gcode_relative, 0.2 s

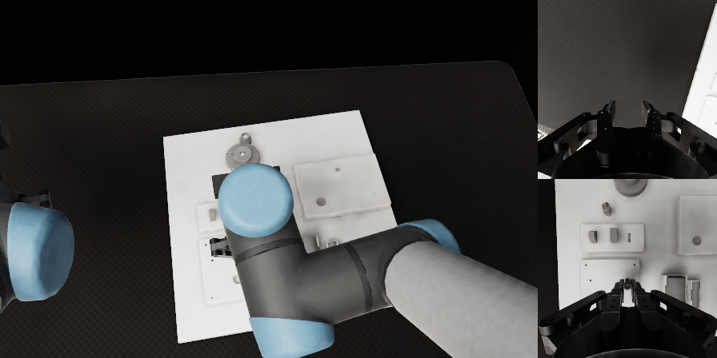R 435 13 51, 20 3 -98, 15 -99 0, 11. L 422 331 141, 0 0 -100, 28 -96 0, 42. Camera 153 -8 760, 50 0 -87, -1 -100 0

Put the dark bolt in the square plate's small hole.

T1 G91 G1 X-0.1 Y-0.1 Z-0.9 A0.0 B0.1 C0.0 S0.0
